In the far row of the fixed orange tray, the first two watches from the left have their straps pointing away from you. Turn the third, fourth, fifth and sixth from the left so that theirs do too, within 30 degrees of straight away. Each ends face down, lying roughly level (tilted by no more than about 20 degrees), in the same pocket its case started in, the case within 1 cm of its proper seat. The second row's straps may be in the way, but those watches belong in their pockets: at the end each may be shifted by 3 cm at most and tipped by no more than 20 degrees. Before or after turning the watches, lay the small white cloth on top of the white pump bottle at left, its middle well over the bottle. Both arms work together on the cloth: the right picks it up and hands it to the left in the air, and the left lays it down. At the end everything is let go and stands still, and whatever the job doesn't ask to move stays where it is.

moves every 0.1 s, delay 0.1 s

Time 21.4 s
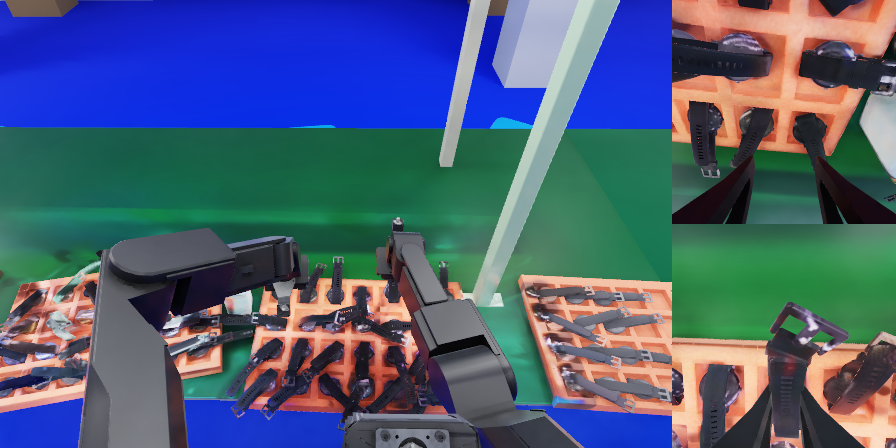C545 R538708410496596529600504498018e563657322 L476700397501597524400502496045e439607338

hold
hold
hold
hold
hold
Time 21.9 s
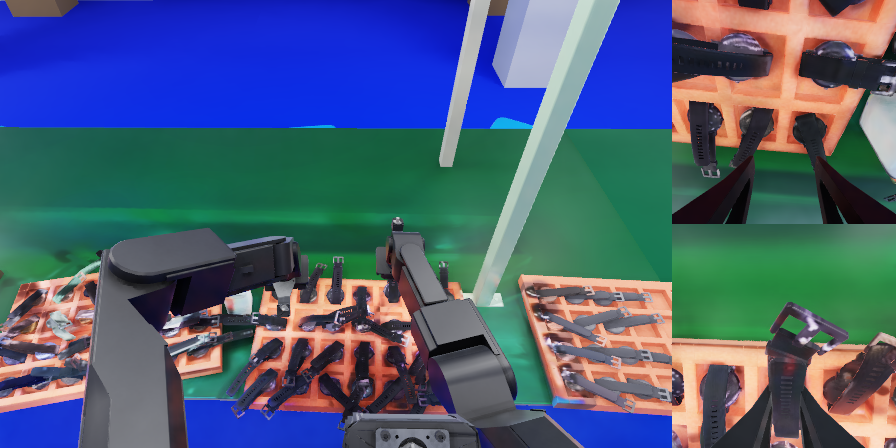C545 R538707411497595530600504498018e563657322 L476700397501597524400502496045e439607338

R499505501501500501490
R498510500502499501490
R499514497
R500516495
R501516495497500500490
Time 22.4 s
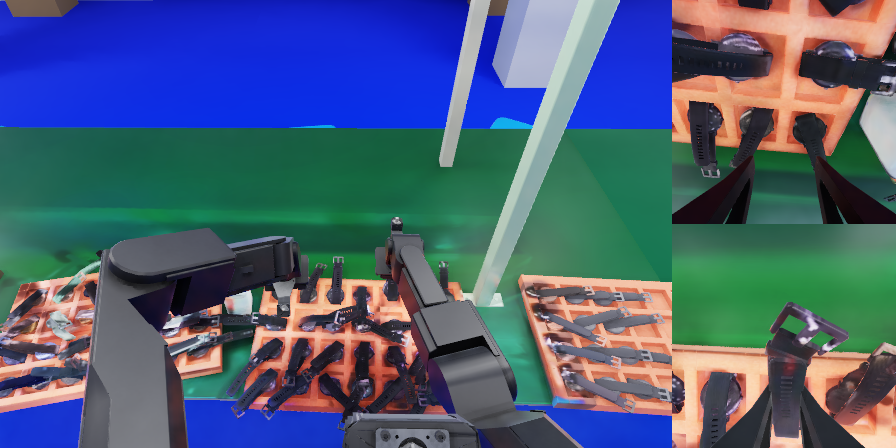C545 R537708412496594534600504499018e563657322 L476700397501597524400502496045e439607338

R500515496
R499514497
R499513497
R500510497
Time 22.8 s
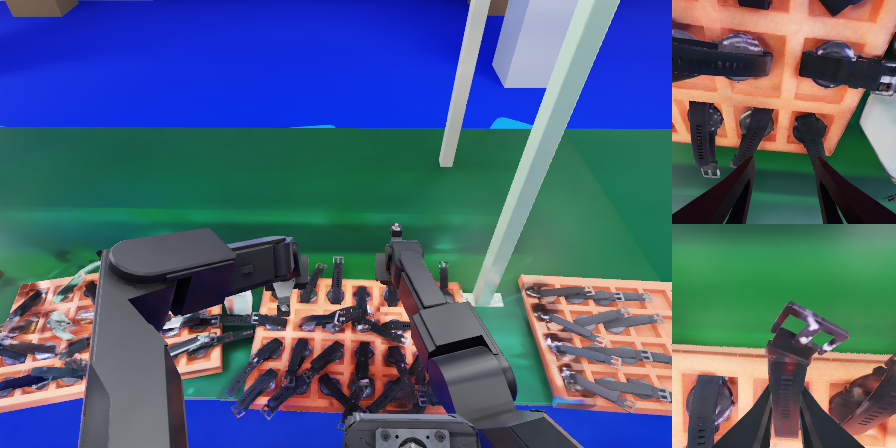C545 R537713412496594534600504500018e563656322 L476700397501597524400502496045e439607338

R500508496497501500490e503495504
R500503498e503495504
R502503499
R503503500
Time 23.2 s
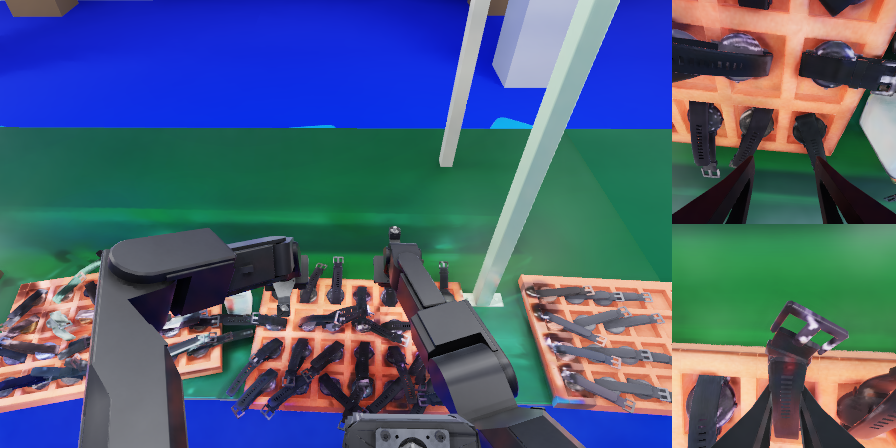C545 R537714411496595532600505499018e564656323 L476700397501597524400502496045e439607338

R503503499
R503502499
R502502499
R503502499
R502502499
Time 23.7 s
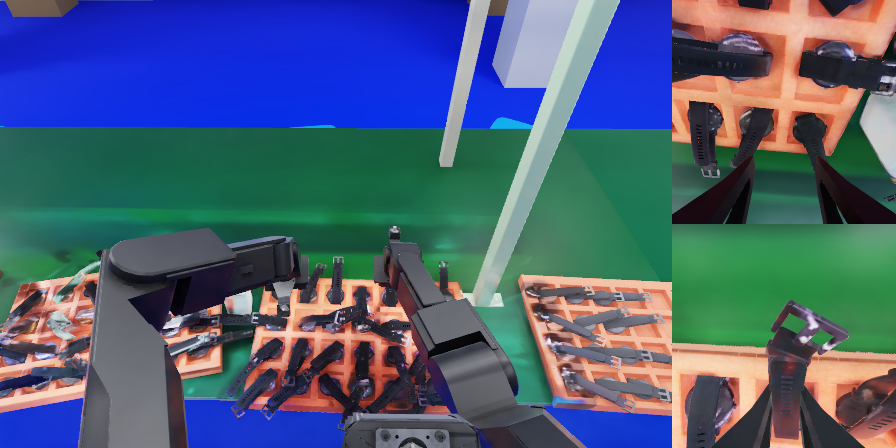C545 R537715411496595532600504499018e564655323 L476700397501597524400502496045e439607338

R502502499
R502502499499500500540
R501502499500500500540
R500500500500500501540
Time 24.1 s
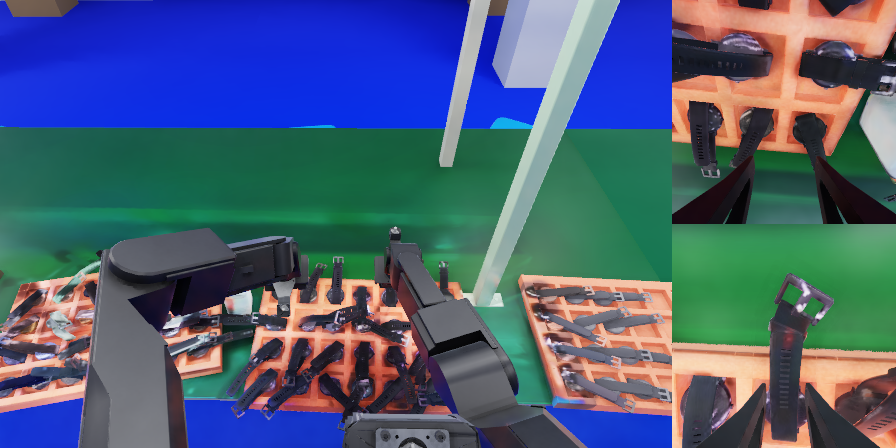C545 R538715410497595531600504499038e564655323 L476700397501597524400502496045e439607338

R496496502501499501523
R497495503501500501510
R497497502
R497498501
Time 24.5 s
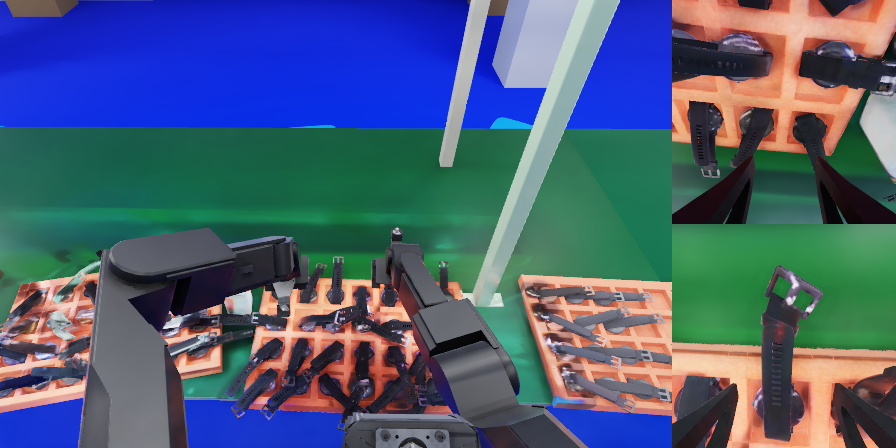C545 R538716410497595530600504498070e564655323 L476700397501597524400502496045e439607338

R497498501
R498498501
R499489496 L510501500
R500480491 L520501500
R506470484505492498500 L541502500498501498500
R517469474505486495500 L558503500497501497500
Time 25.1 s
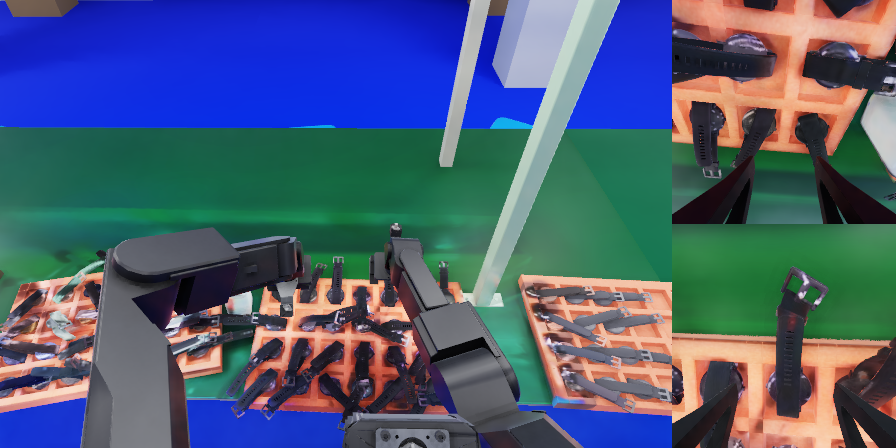C545 R536709407494596529600506501070e567659320 L480700397501597523400502496045e442607339

R537472467510474491500 L564505502497500498500
R547473464514462487500e578520463 L563510501496499498500
R558481459513458485500e592505464 L555518500496498498500
R561487456511455481500 L547522499497498498500
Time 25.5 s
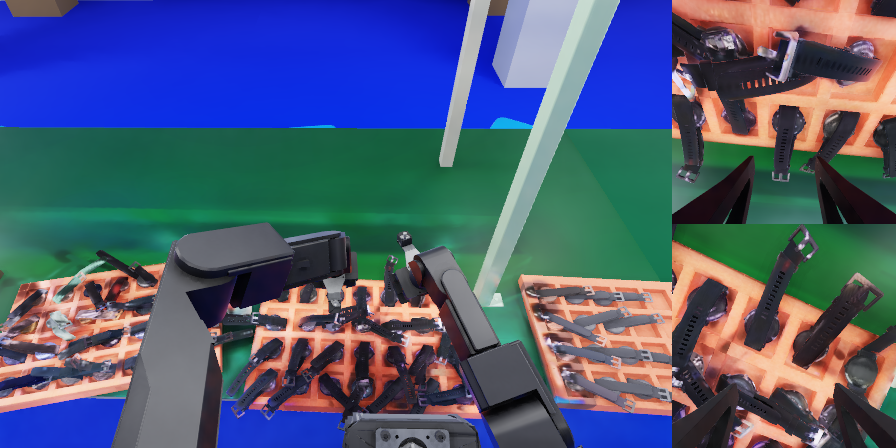C545 R554699391492593537585487552070e593667305 L509700397505598519400505499045e463610342

R555496454504454483500 L529522500497497499500
R554504453499453483500 L516520500498497500500
R554515458493456486500 L503513502
R552519462487460488500 L496509500
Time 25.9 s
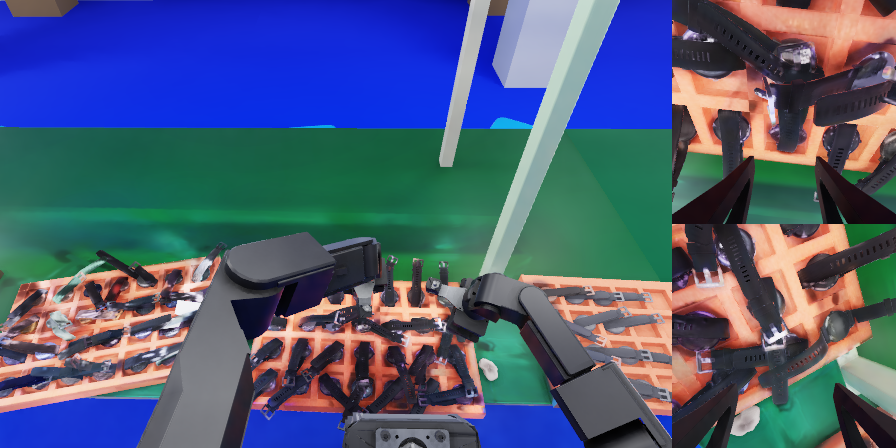C545 R574702370486595528524476594070e620657296 L519705397506598518400506498045e475615341

R544515476489469491500 L496507499
R537514482491476494500 L497507498
R527513485492484496500e511476507 L497507498
R521508492495491498500e511474508 L497507498
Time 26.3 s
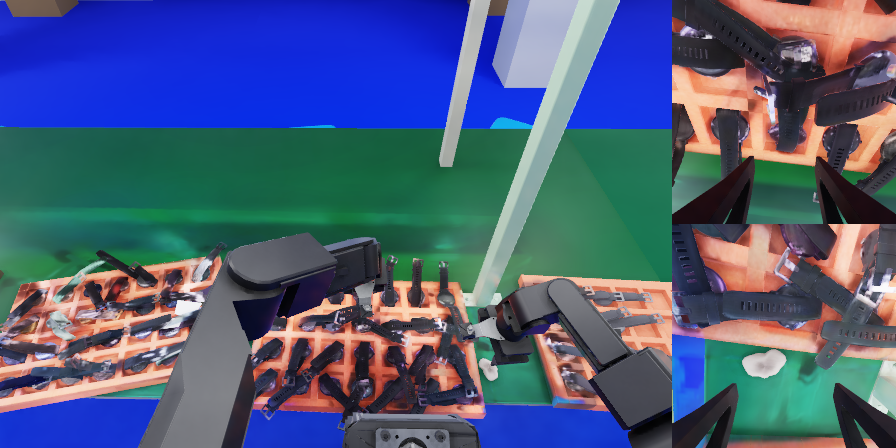C545 R584707360483598509485488598070e629648297 L519705397506598518400506497045e475615341

R518501500499494496500 L497507498
R508499501 L499505498
R502501500
R503501501
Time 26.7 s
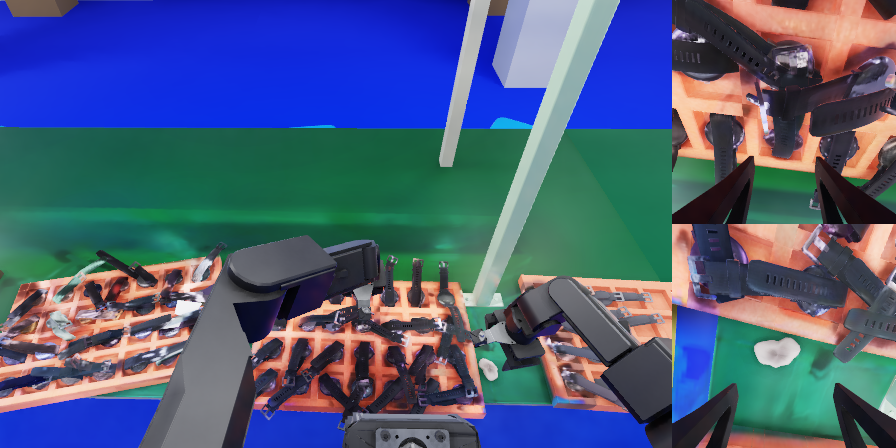C545 R588708359484599506478491597070e632642298 L518707396505598517400506496045e475616341

R502501501
R502501501
R502500501
R502500501
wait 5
R501510500496498500500 L500506501499500500500
R501520499493496501500 L500513501498500500500
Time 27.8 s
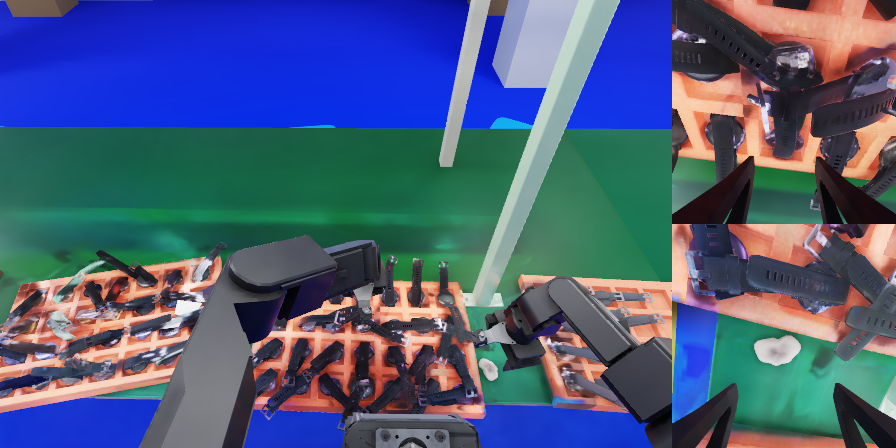C545 R589709359486599505477492597070e631642299 L519707397505598517400506496045e476617341

R497524499493497502500 L499518501498500500500
R496523498495497502500e492487518 L497517501498500501500
R498520498496498501500e493486516 L494512503
R504515497496498498500 L495508505
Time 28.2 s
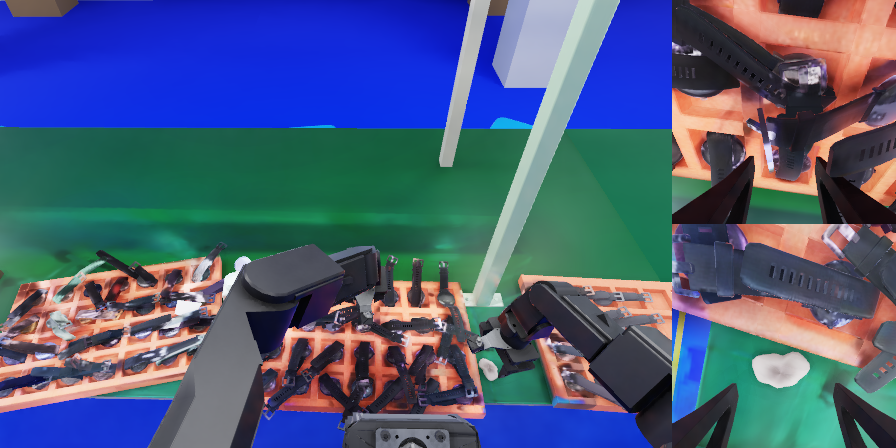C545 R588718358482598495472499596070e628639305 L520714396507599513400507496045e480621339

R502512499 L496506503500500501500
R496511498 L497506502
R494509499e495497507 L498505501499500502500
R496510497e496496506 L498505501
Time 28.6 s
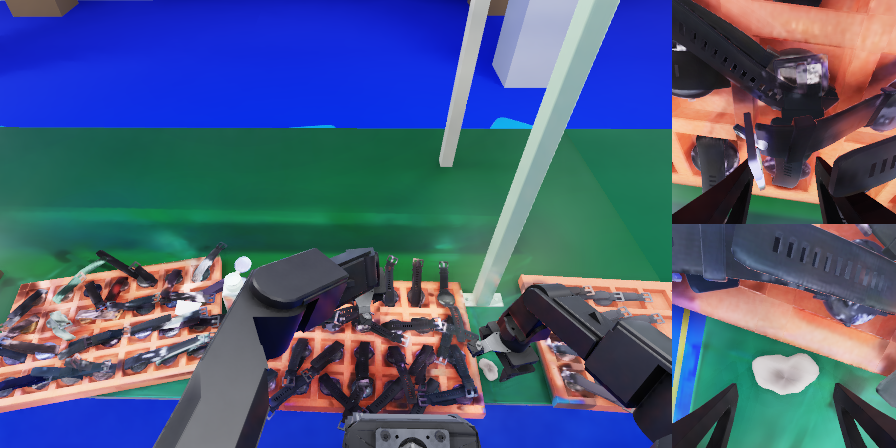C545 R589722359484599495472500596070e627637308 L519716397506599512400507496045e483623339

R498508497 L498504502
R498507499 L497505502
R495507499 L496505502
R495505499 L497503501
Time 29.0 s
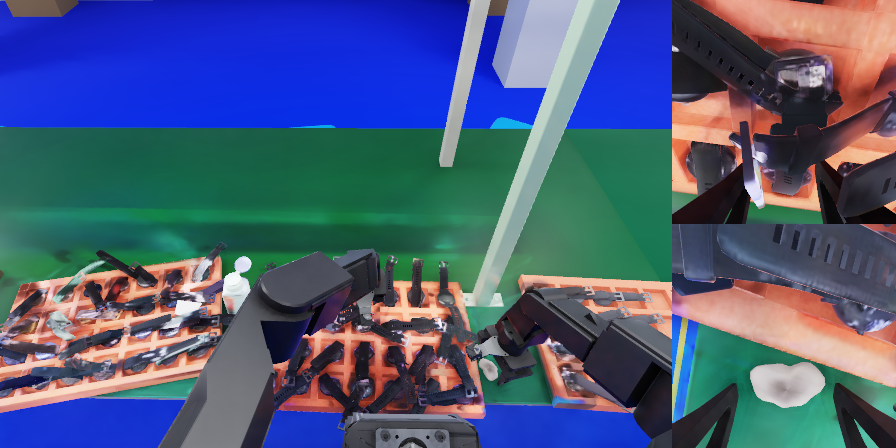C545 R589725358483598494472501596070e626637309 L519718397506599512400507496045e485625338

R496503497 L498501500
R497502497 L498500501
R497502497 L498500501
R496502497 L498500501
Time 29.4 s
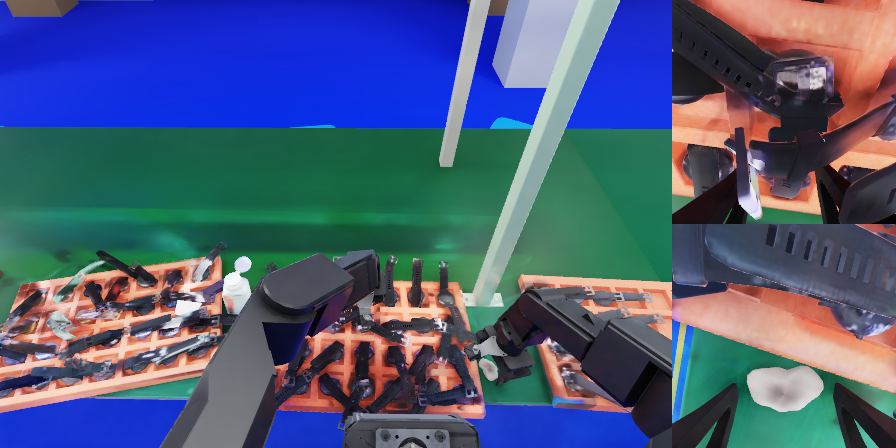C545 R589725358484598494472501596070e625637309 L519718397506599512400506496045e485625338

R497502497
R497502498
R497501499
R497501499
R498501499
R499501499
